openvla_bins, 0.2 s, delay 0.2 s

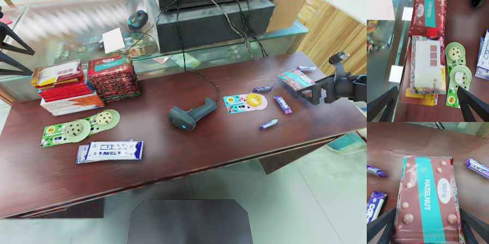R 446 -120 576, -31 -19 93, 88 -41 22, 86. L -410 -160 428, 53 23 82, 37 81 -47, 83. Base. Camera 483, 0 -51 -86

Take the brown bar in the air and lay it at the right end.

128 128 128 127 128 128 191 128 129 129 128 128 127 214 128 128 128
